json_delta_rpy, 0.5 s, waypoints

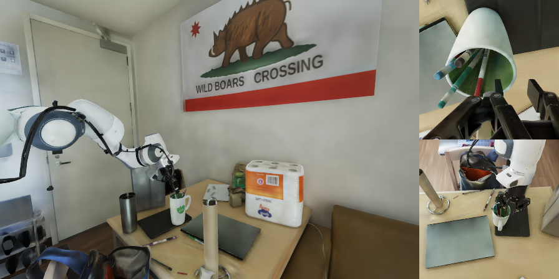R 790 135 181, 32 -11 -94, 32 95 0, 35. Camera 230 -623 568, 74 66 -11, 66 -75 -2

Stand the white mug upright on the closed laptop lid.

{"arm": {"position": {"x": -1.6, "y": 0.2, "z": -33.8}, "rotation": {"roll": 0.0, "pitch": 0.0, "yaw": -0.2}, "grip": 0.41}}
